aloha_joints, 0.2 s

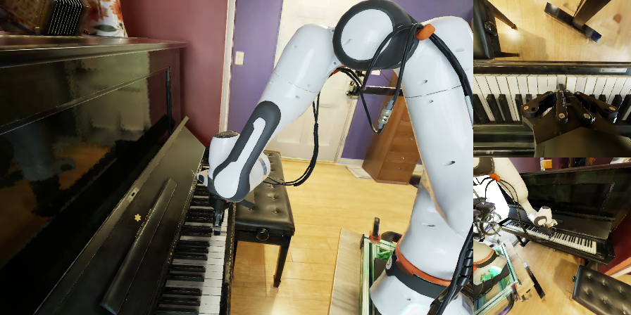R joints -1 29 -2 -131 4 162 -30, 519 -26 7, 0 1 -100, -41 91 0, 0. Camera 220 555 588, 37 -83 -42, -89 -44 10
[-0.010, 0.506, -0.031, -2.291, 0.070, 2.823, -0.526, 0.00]

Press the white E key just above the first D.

[-0.041, 0.523, -0.036, -2.257, 0.064, 2.795, -0.555, 0.00]
